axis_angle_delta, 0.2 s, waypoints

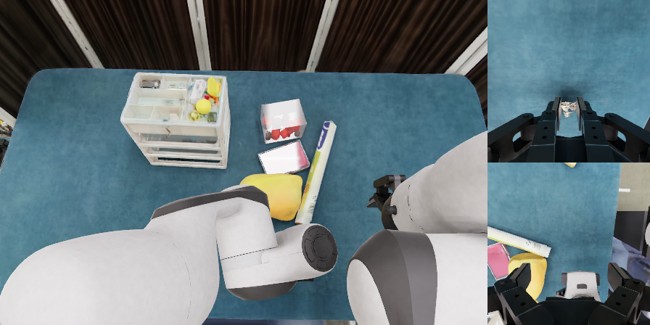R 327 -253 317, 0 0 -100, -100 0 0, 85. L 298 -53 38, 0 30 -96, -100 1 1, 18. Camera 247 -34 858, 35 0 -94, 0 -100 0

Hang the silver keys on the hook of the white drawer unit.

left position: 0.5 0.7 4.4; rotation: 0.22 -0.12 -0.97 4.7; gripper: 0.0
